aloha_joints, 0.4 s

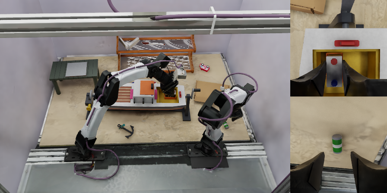R joints -47 70 42 -51 -17 -53, 156 -438 61, 33 5 -94, 15 -99 0, 53. L joints -50 125 113 -40 30 31, 294 -155 137, -5 -72 -69, -100 5 2, 28. Camera -638 29 1172, 66 -2 -75, -4 -100 0
[-0.875, 2.185, 1.967, -0.698, 0.516, 0.543, 0.32, -0.813, 1.219, 0.733, -0.883, -0.294, -0.928, 0.60]

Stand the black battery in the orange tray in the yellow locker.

[-0.876, 2.165, 1.919, -0.662, 0.507, 0.551, 0.00, -0.813, 1.219, 0.733, -0.883, -0.294, -0.928, 0.60]
